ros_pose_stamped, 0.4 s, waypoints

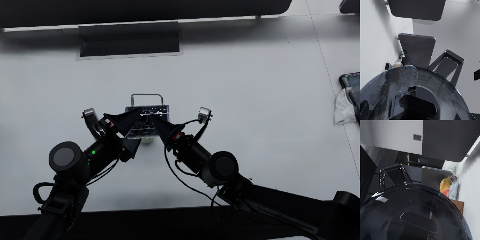R 333 73 255, 70 70 14, 21 -1 -98, 73. L 340 111 255, 69 -72 -10, 13 -1 99, 75. Camera 67 21 864, 40 -1 -91, -6 -100 -2
right_pose: {position: {x: 0.3334, y: 0.0730, z: 0.2552}, orientation: {x: -0.624, y: 0.204, z: -0.343, w: 0.672}}
right_gripper: {position: 0.0734}
left_pose: {position: {x: 0.3400, y: 0.1111, z: 0.2553}, orientation: {x: 0.675, y: 0.307, z: 0.223, w: 0.633}}
left_gripper: {position: 0.0748}

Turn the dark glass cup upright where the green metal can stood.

right_pose: {position: {x: 0.3334, y: 0.0729, z: 0.2555}, orientation: {x: -0.625, y: 0.204, z: -0.343, w: 0.671}}
right_gripper: {position: 0.0874}
left_pose: {position: {x: 0.3399, y: 0.1111, z: 0.2553}, orientation: {x: 0.674, y: 0.307, z: 0.223, w: 0.634}}
left_gripper: {position: 0.0345}
